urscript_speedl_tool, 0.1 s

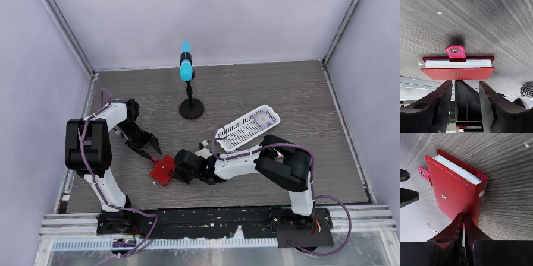R -150 922 371, -53 72 44, 57 69 -44, 0. L -221 903 436, 30 93 -21, 63 -3 78, 36. Camera 953, -4 86 51, 100 5 0

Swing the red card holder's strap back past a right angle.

speedl(in_tool([0.000, 0.000, 0.000, 0.00, 0.00, 0.00]), a=5) # right
rq_move(255) # right
speedl(in_tool([0.001, 0.002, -0.004, 0.00, 0.00, 0.00]), a=5) # left
rq_move(153) # left
